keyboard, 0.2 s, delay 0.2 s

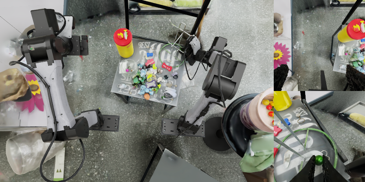R 202 948 413, -72 51 48, 61 13 78, 14. L -258 664 319, 1 89 46, 100 1 -3, 94. Camera 982, -3 98 21, 100 3 0

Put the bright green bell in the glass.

R> x5
